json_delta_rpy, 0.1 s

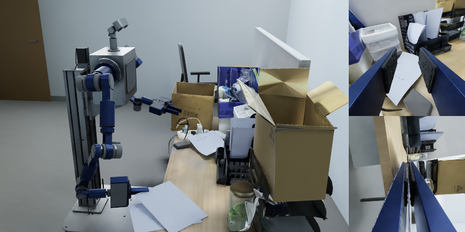R 236 -407 44, 95 32 -6, 10 -11 99, 2. L 336 207 241, 93 -33 -17, -36 -92 -16, 31. Camera 520 -1775 940, -10 93 -34, 99 10 0

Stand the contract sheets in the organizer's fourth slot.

{"right": {"position": {"x": 0.6, "y": -0.3, "z": 0.6}, "grip": 0.00}, "left": {"grip": 0.34}}
